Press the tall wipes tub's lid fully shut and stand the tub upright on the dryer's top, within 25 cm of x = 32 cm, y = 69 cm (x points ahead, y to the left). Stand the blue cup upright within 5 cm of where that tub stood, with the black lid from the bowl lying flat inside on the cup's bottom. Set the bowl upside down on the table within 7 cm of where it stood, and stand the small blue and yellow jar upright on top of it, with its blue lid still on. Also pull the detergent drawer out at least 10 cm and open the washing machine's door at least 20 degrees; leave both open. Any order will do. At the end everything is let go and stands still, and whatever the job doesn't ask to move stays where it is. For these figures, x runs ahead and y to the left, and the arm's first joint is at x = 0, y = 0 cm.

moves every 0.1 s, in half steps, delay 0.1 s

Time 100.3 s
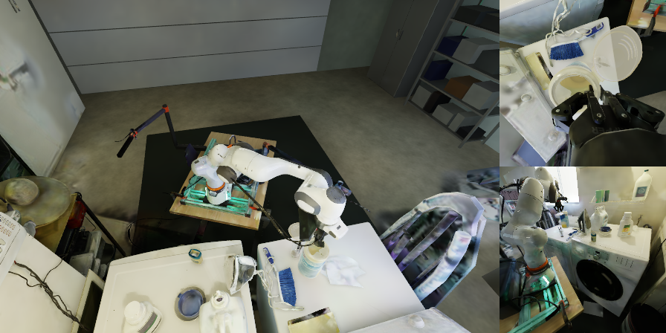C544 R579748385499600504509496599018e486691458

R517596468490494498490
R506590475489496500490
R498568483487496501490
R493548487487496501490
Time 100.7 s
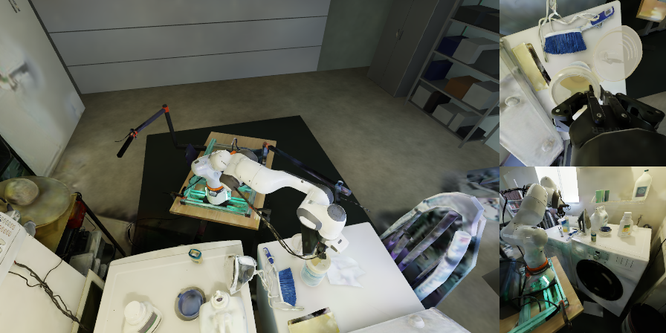C544 R582765382501600506508494600018e489697455

R490520490487498501490
R488506490489498502490
R485504490489498502490
R485504490489498502490
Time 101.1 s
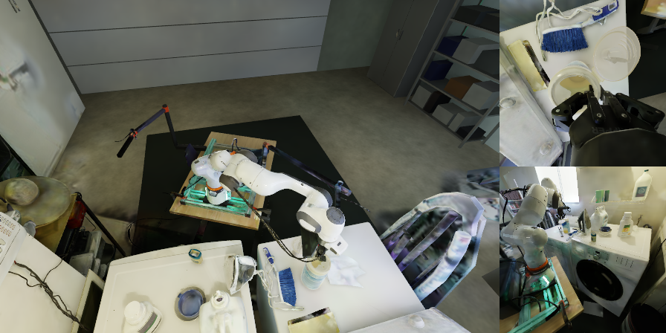C544 R583767382501600505508495600018e488697454

R485504490490498504490
R485504490490498504490
R485504495490498504490
R489504502493498504490
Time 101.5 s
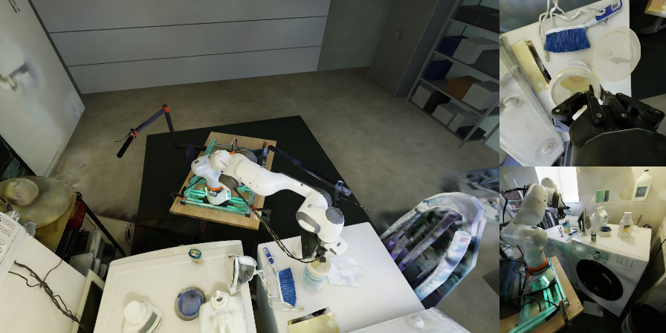C544 R582767380502600502507498600018e488697454

R491504511
R494504511
R497504508
R498502504
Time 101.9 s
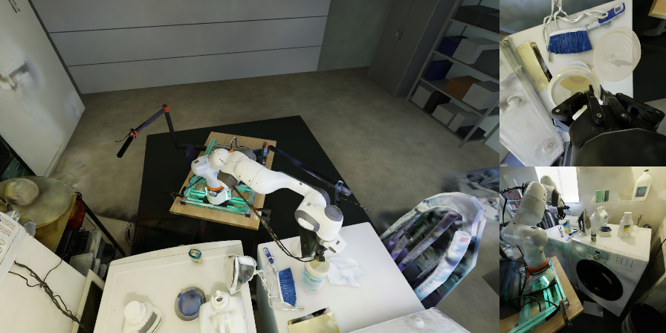C544 R580767380500600499506501600018e486694455

hold
hold
hold
hold
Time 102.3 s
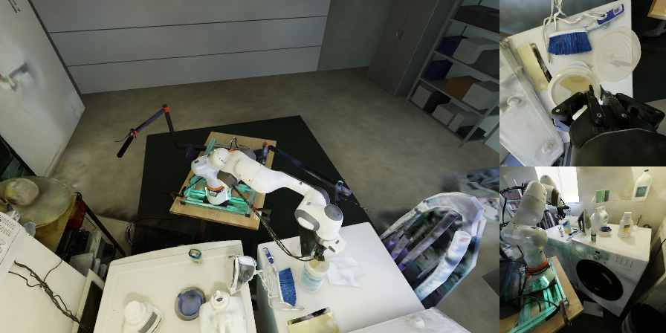C544 R580767381500600499506501600018e486694456

hold
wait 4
R503502500503500500522
R503502500503500500522
R503502500503500500522
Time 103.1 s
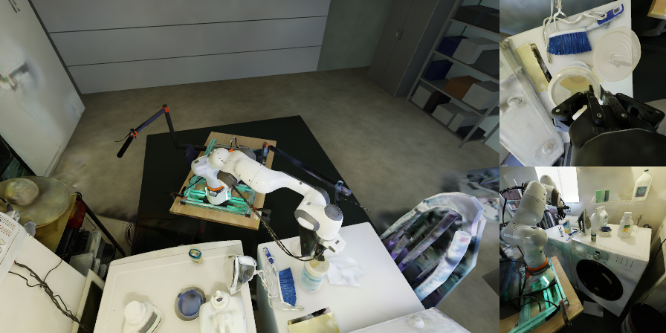C544 R580767380499600499507501600026e486694456

R506502500501500499514
R507498502
R508496500
R508494500
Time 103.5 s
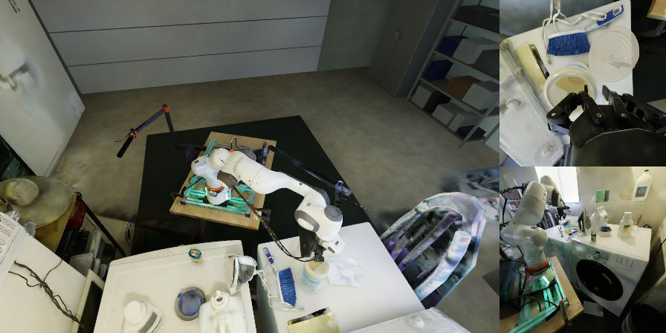C544 R580768380499600500507500600040e486694455

R507496502
R506498503
R503500503
hold
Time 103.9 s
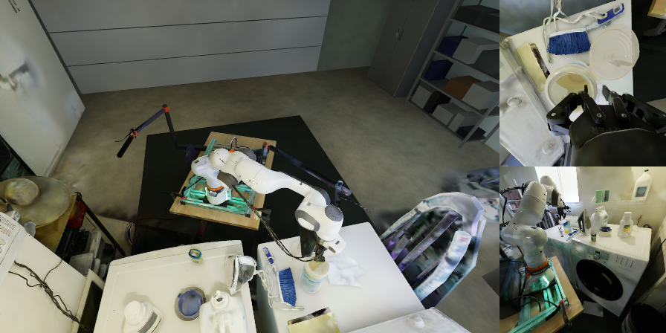C544 R581768380500600499507501600040e487694455

hold
R500480503
R500460503
R499430501
R497408503500502497500
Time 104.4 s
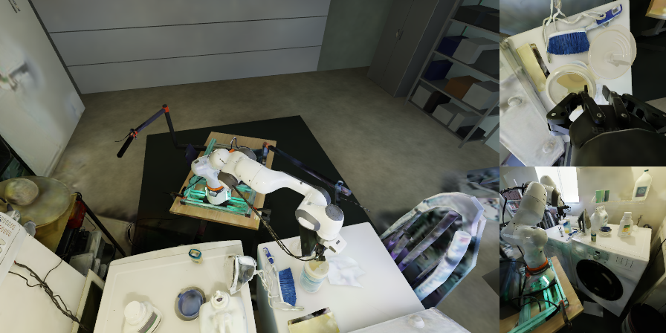C544 R581764381500600500508500600040e487694456

R481416512498506489490
R468440519496510484490
R441456531494518476492
R435478531492518480500
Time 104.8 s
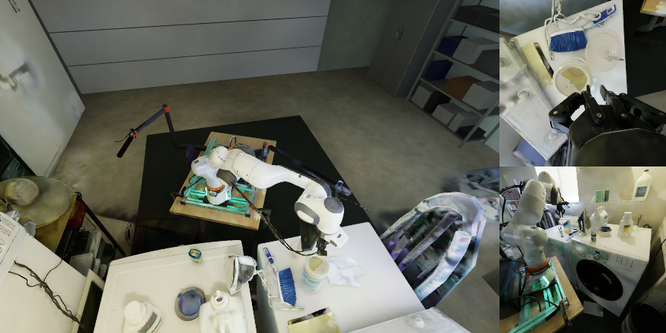C544 R582753381507600501510499599030e484690458

R414490548491522476486
R404504555488524478486
R387510573487530468488
R382516567485528476500
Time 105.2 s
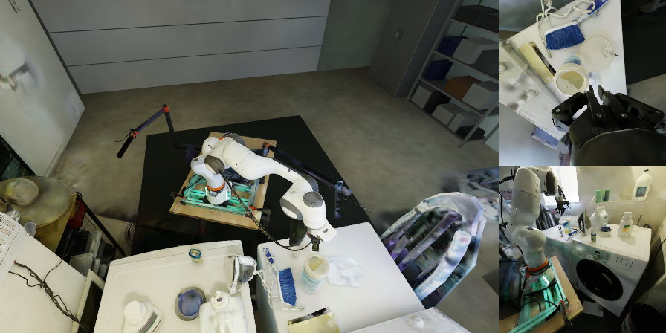C544 R577748385527596498521496598016e471675467

R364524586483526470490
R370532575481520480490
R367534584478520477491
R371532570478518482500
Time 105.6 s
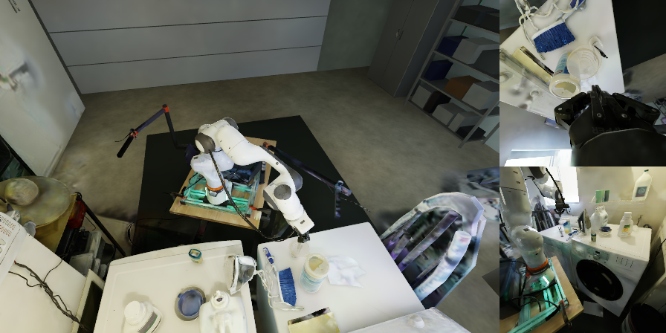C544 R568749394545589493530493595006e462663486

R369538577474516478495
R366540579472512477495
R382536562475510485500
R398554541479508492500
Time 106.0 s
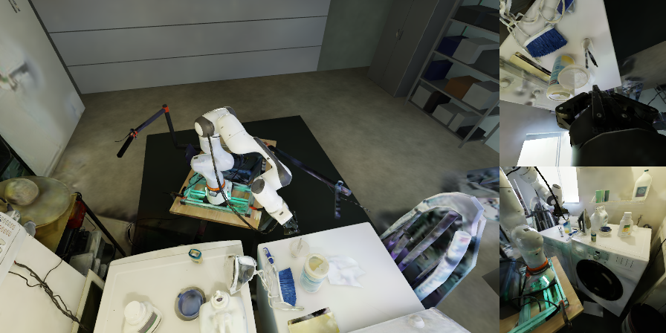C544 R558753405559579485533493594001e460659502

R422572522480508497500
R446592501486506500500
R461610488489504505499
R471616475491502508499
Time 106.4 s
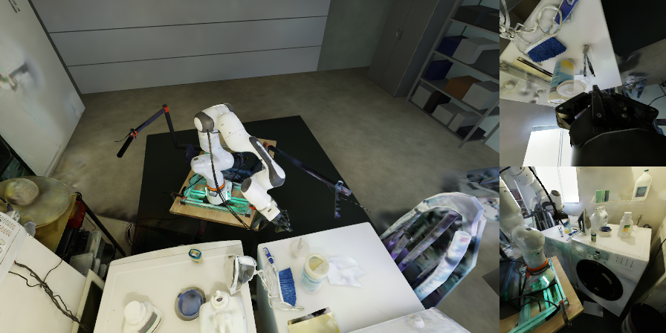C544 R553761409563575480535496594001e459659505

R478616468494502508499
R487592460494502508499
R496564452493504507499
R505532444493504507499
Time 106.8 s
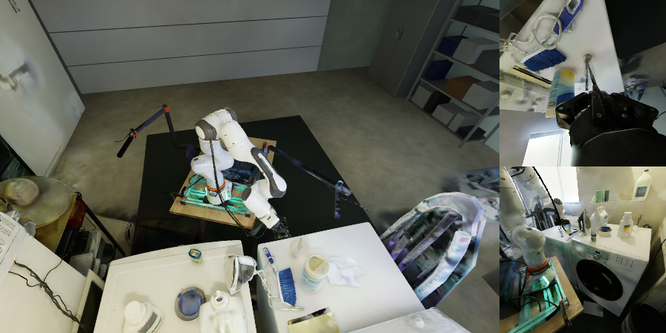C544 R554775406562576480535496594001e462660495

R510510441493504507499
R512492440493502507499
R510482441493504507499
R499460455496504507499
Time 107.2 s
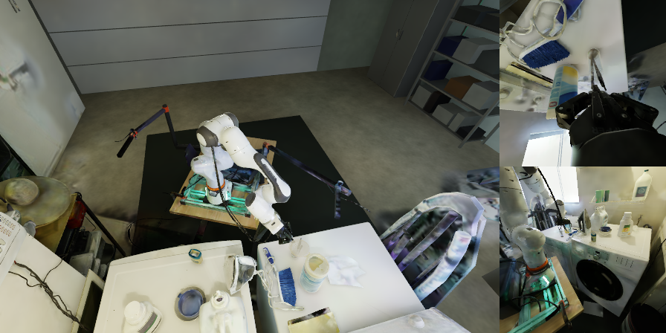C544 R560773400563575480534497594001e464662489

R488440470496504507499
R482418478498504510499
R479398487498504513499
R487388477502504520499
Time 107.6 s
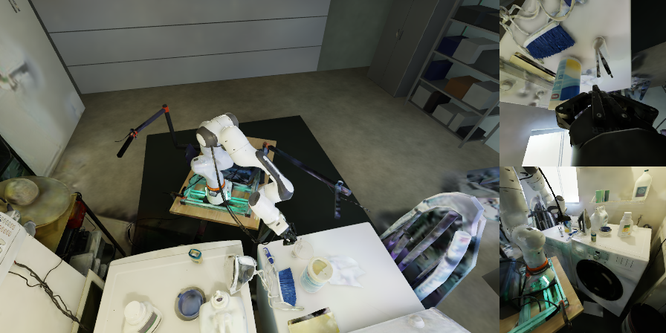C544 R562765395562576479534498594001e463662488

R495386466504504524499
R510404444508504531499
R521422423510506534499
R536456401510506534499
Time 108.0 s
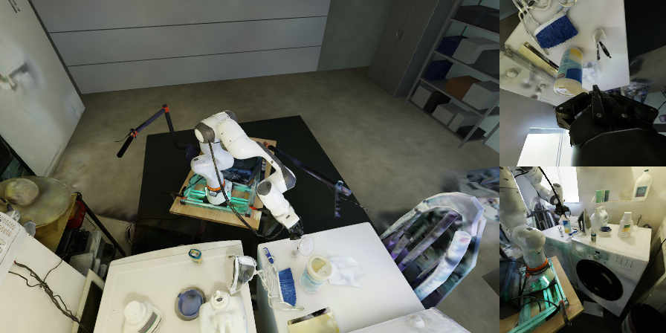C544 R567745391551584482534499594001e463662489

R552484383512506533499
R565520373510504529499
R573544371509504524499
R574560378507504519499
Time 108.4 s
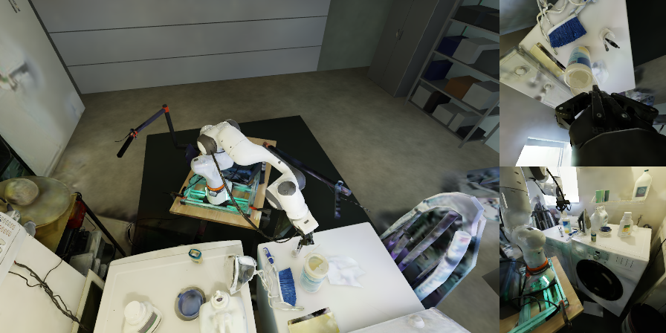C544 R574742378537592486535500594001e468670475

R571568386505504514499
R554566408502504511499
R537562429500504508499
R520552451498502507499
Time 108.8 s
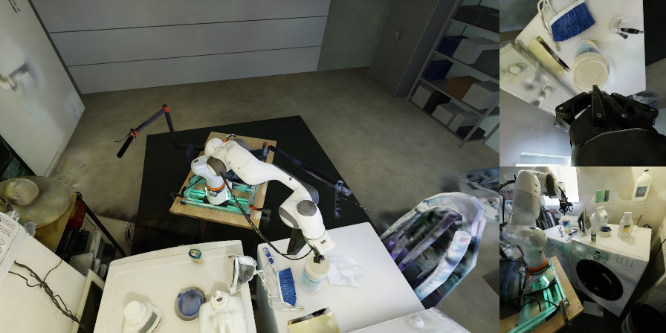C544 R584752366533594490535498594001e477683460

R507542466497502506499
R498534477497502506499
R491532484494502505499
R488526487494502505499
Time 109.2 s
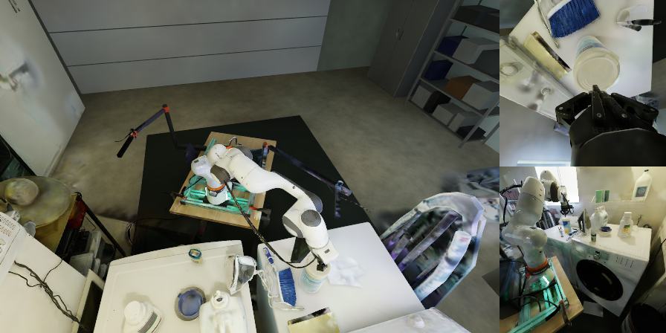C544 R586758364533594491535496594001e481689456

R489518488494502505499
R489514488494502505499
R489514488494502505499
R489514488494502505499
R489514488494502505499
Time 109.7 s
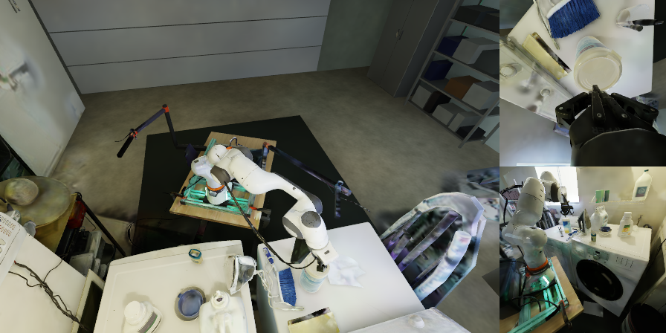C544 R586758364532594491535497594001e481690456

R489514488494502505499
R490514490496502504499
R490514493
R490514498
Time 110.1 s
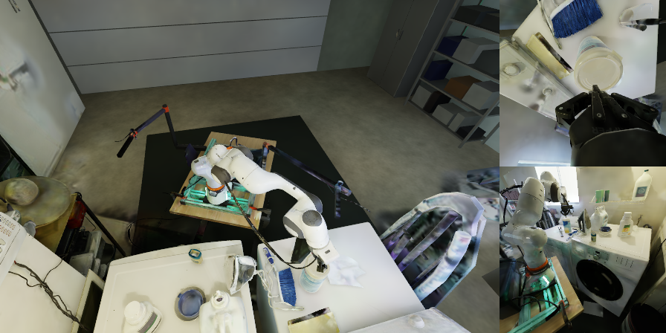C544 R586758362531594488536500593001e481690456

R490514498
R490514498
R490514498
R490514498
R490514498
R490514498
R490514498
R486496505
R480478511
R462444524
R445412541
R405408568503498506499
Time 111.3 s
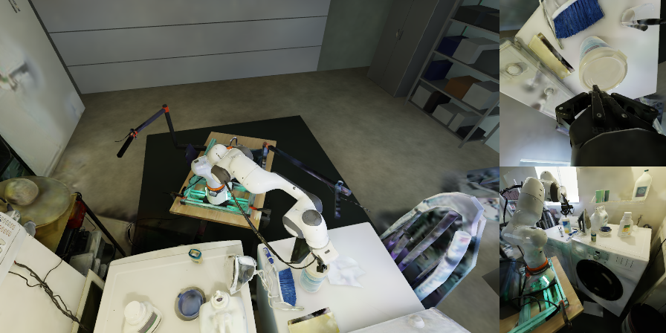C544 R584755362531594487536501593001e479687458

R368416594505498509499
R339440615508496509514
R322460629508494512505
R315474636508492512506
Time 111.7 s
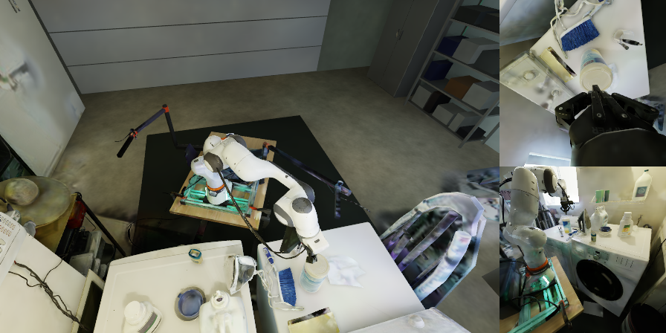C544 R567745369527596488537501593012e471675468

R313480637507492513500
R313484634505492511506
R315486627505492511500
R313488616504492510505
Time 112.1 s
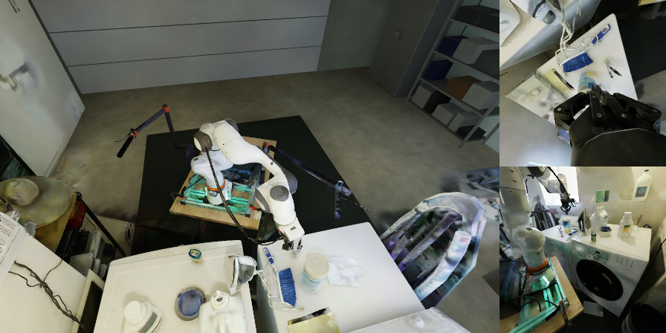C544 R542743382521597492535501594012e461663485

R311490606505492509500
R312492592504494507506
R315494584503494506500
R318498572503492506506
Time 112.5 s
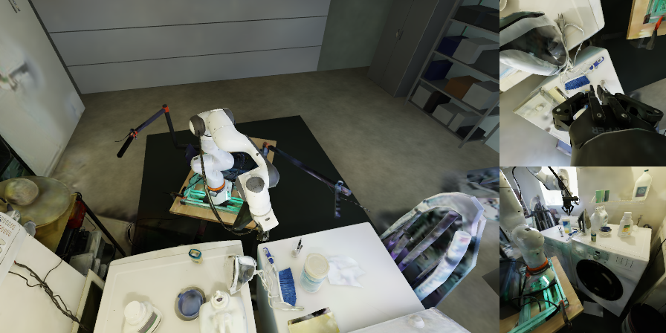C544 R514742391514599494534501594018e454658502

R321502564503492503500
R326504551503492503505
R329508543503490503500
R331510527503490503505
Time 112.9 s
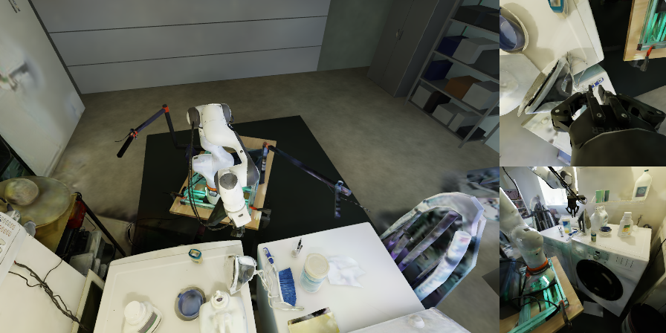C544 R487743395511599496533500594023e450657512

R330514515503490506500
R336520487501490507500
R345526464503490509500
R368534430504490507500
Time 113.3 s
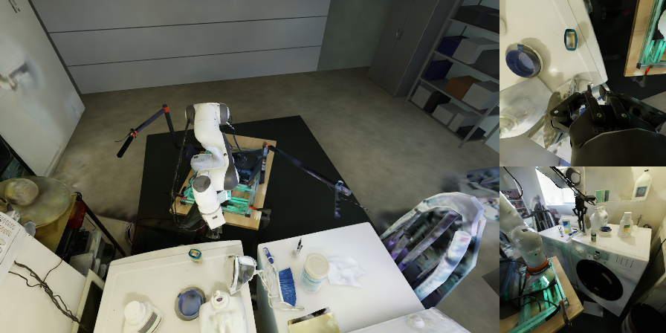C544 R460746394508600497531500595026e448657512

R387540395503488506500
R418544357501490504500
R439548333501490504500
R460552318501490504500
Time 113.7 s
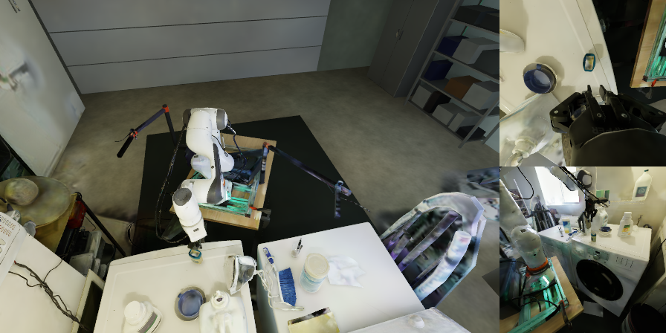C544 R444752380504600498530500595026e447659497

R472550310503490503500
R477550307503490503500
R478546304501492501500
R477544310503492500500
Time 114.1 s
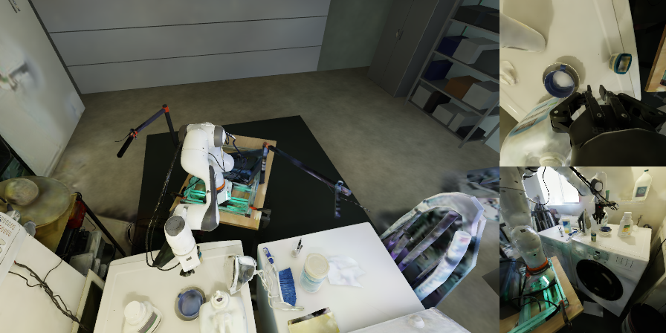C544 R440761354501600498528501596026e446668473

R479540317503492500500
R482534335504492499500
R485528352503492497500
R489516384503492497500
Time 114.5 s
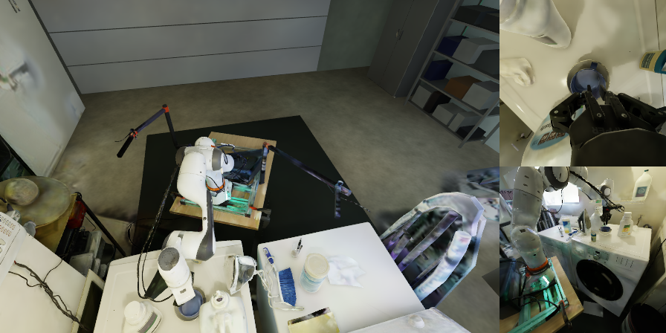C544 R436769332499600500527500596026e445683452

R491508409500494497500
R496496440499494496500
R498488463500494494500
R501482480500494494500
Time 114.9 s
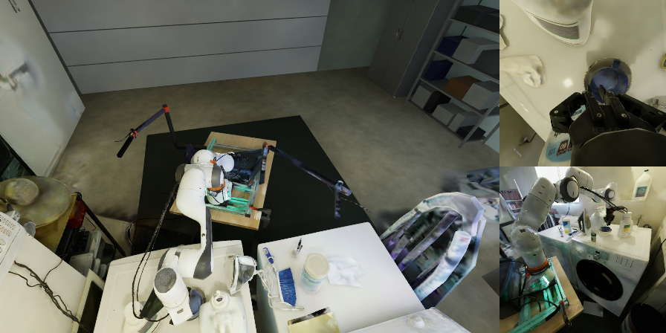C544 R435772322497600500526500596026e444695442

R500478489500494494500
R502480493500494494500
R503482497500496494500
R503488497499496493500
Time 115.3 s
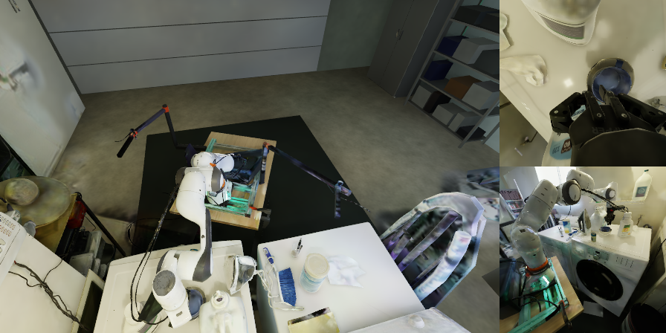C544 R435771321497600500526500597026e444698440

R504494499500498494500
R506500500
R507502502
R508502500
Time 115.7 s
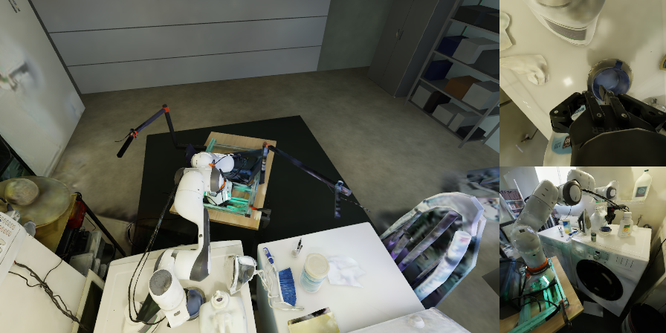C544 R434769320499600501524500597026e443698440

R507502502
R506500500
hold
hold
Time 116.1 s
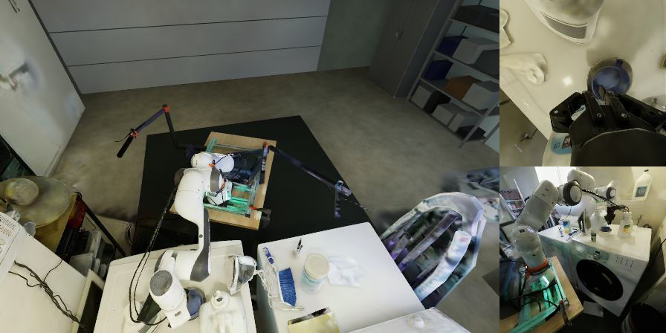C544 R435770320500600501524499597026e443699440

hold
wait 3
R500514503
R503530503
R503544503
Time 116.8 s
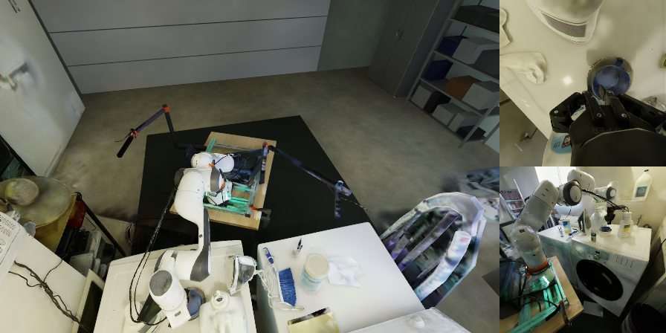C544 R436770320500600501524499597026e443699440

R501556501
R501558501
R501552501
R501536501
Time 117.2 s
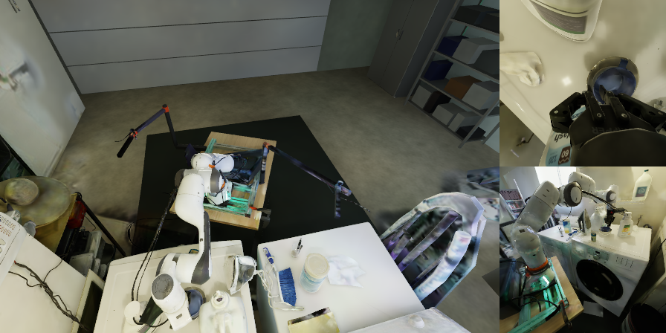C544 R435778320500600502524498597026e443700439

R501520501
R501508501
R501504501
R503504503
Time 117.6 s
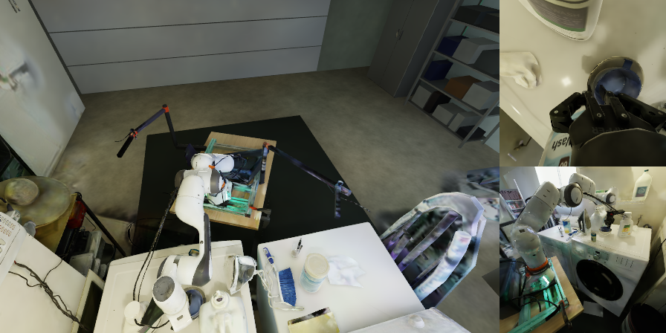C544 R435780320500600502524498597026e443700439

R503502503
R503500506499500501474
R501496507500500500474
R500496508500500500476
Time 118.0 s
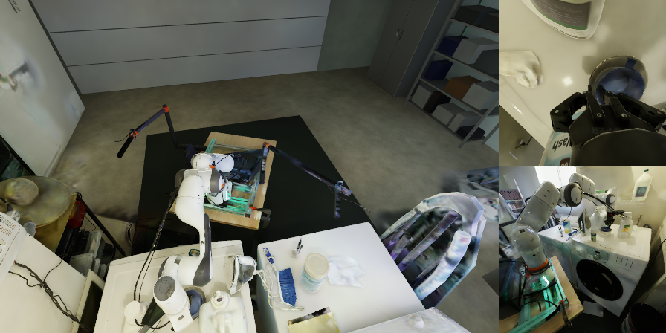C544 R436780320500600500524500597013e443700439

R498498507500500500486
R500498503500500500495
hold
R499506499
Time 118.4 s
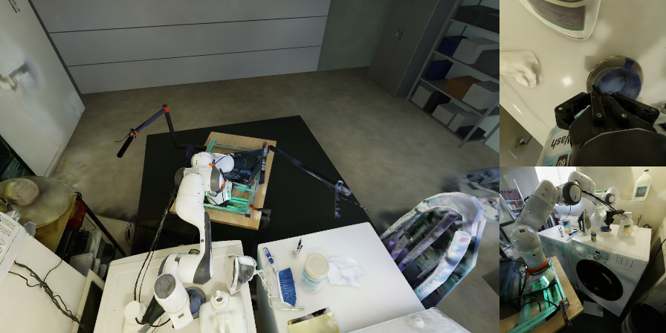C544 R436780321500600500524500597004e443698440

R499506499
R499506499
R499506499
R499506499
R499484499
R499464499
R499428499
R499392499
R478386518500506500496
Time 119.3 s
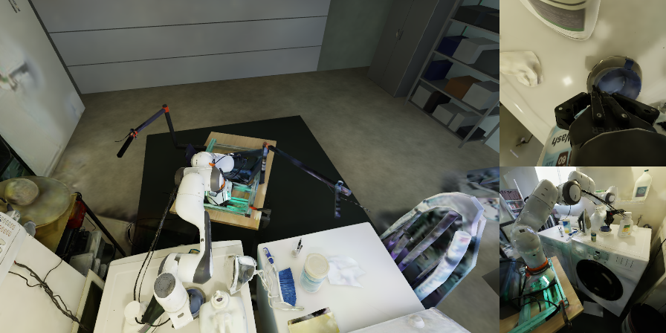C544 R436776321500600500524500597004e443696441

R458394534500514500496
R420428570503526500496
R392460601504536499496
R375480624506544497496
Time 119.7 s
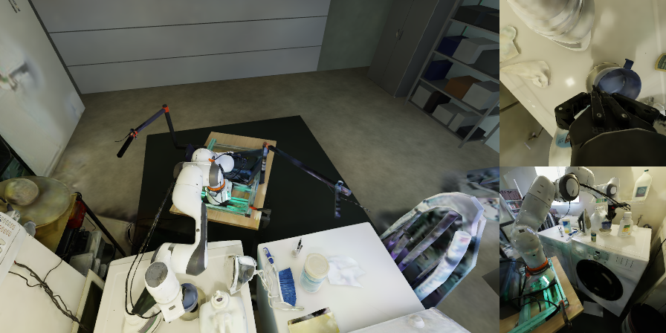C544 R427764326499600499533501594004e441690446

R370488633503548497496
R367488630500550497496
R368486625500550497496
R364486609497550497496
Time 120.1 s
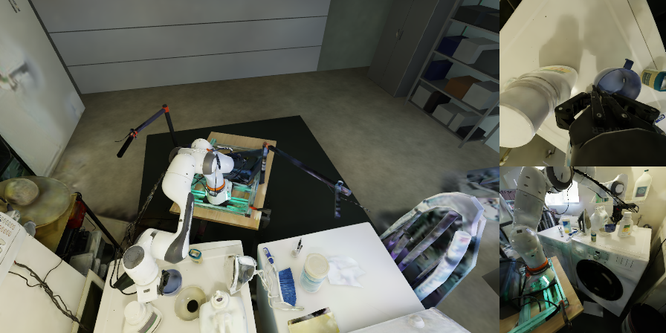C544 R403765343499600501554499584004e436680456

R359486592497552497496
R355486571496552498496
R351486555497552500496
R366490536497546500496
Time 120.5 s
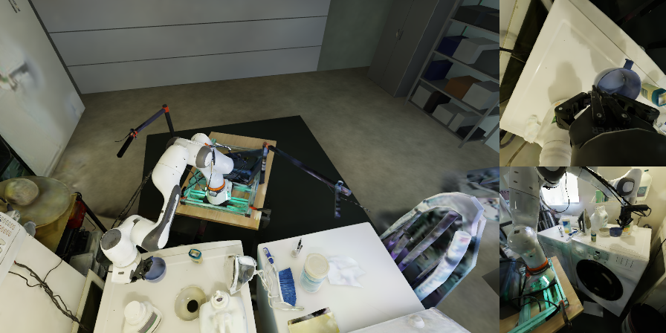C544 R379765357500600501574499567004e431675462

R382496523497540500496
R419520505499528499496
R451542489499518499496
R477558475499510501496
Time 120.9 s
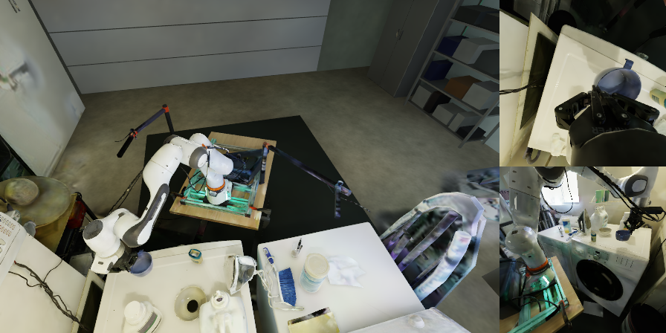C544 R364768363501600501584499554004e426676462

R491564473499506501496
R498566474
R502564479
R503552480
